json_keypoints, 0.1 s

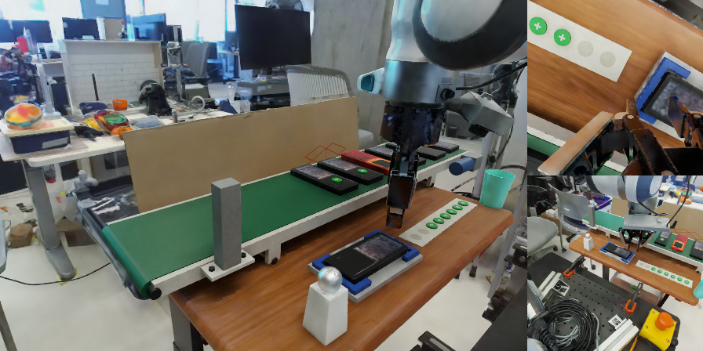R 501 -7 57, 0 0 -100, -52 86 0, 35. Camera 251 422 295, 75 -55 -37, -59 -81 2
{"arm": {"points": [501.2, -6.2, 176.6, 515.7, -30.2, 56.7, 487.2, 16.8, 56.5]}}

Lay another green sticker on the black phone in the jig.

{"arm": {"points": [494.0, -30.4, 183.6, 495.2, -57.3, 63.6, 491.5, -3.0, 63.7]}}
